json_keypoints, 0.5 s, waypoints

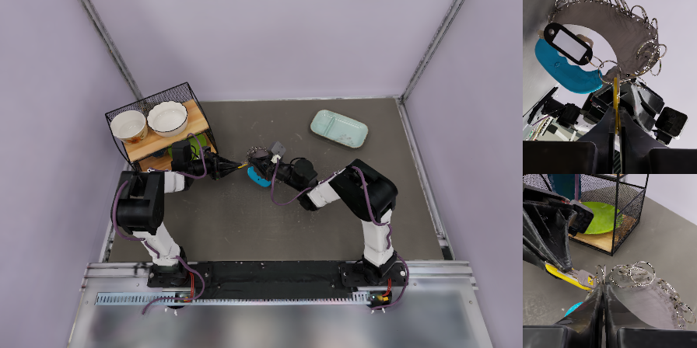R 352 68 133, 53 84 8, 84 -53 5, 2. L 338 124 126, 36 -89 -28, 55 -3 83, 4. Camera -165 16 960, 49 3 -87, 0 -100 -3
{"right": {"points": [288.9, -33.2, 123.6, 343.1, 74.0, 132.9, 361.7, 62.3, 134.0]}, "left": {"points": [295.3, 231.4, 159.5, 344.8, 123.9, 136.4, 331.5, 124.7, 116.5]}}

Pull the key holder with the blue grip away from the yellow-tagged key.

{"right": {"points": [288.9, -33.2, 123.6, 343.9, 73.5, 132.9, 360.8, 62.8, 133.9]}, "left": {"points": [281.3, 222.7, 162.0, 328.6, 114.8, 137.4, 317.4, 115.5, 120.7]}}
